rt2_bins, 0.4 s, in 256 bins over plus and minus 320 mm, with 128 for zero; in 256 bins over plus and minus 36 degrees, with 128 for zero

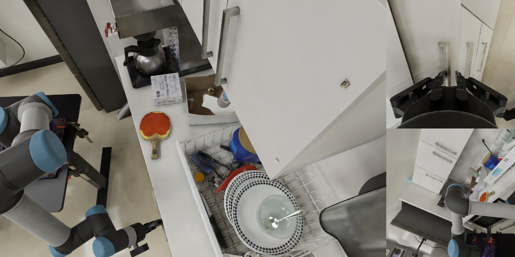R 588 -376 -111, 63 33 -70, -68 -19 -71, 31. Camera 730 -513 1076, 4 45 -89, 100 -7 0

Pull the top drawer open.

0 127 128 126 128 128 128 164
